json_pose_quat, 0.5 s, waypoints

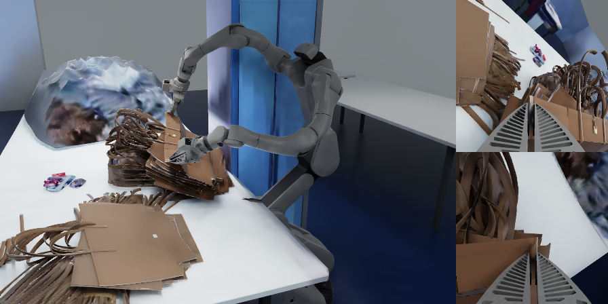R 540 -548 341, 17 -49 -85, -27 -86 44, 8. L 659 -24 252, 51 -70 -51, -16 -65 74, 8. Camera 1016 1682 920, -32 -88 -34, -94 35 0
{"right": {"position": [0.540, -0.548, 0.341], "rotation": [0.245, 0.956, -0.109, 0.117], "gripper": 0.008}, "left": {"position": [0.659, -0.024, 0.252], "rotation": [0.415, 0.867, 0.041, 0.274], "gripper": 0.008}}

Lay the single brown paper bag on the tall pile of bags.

{"right": {"position": [0.552, -0.569, 0.331], "rotation": [0.242, 0.954, -0.100, 0.149], "gripper": 0.000}, "left": {"position": [0.679, -0.046, 0.249], "rotation": [0.408, 0.865, 0.043, 0.288], "gripper": 0.000}}
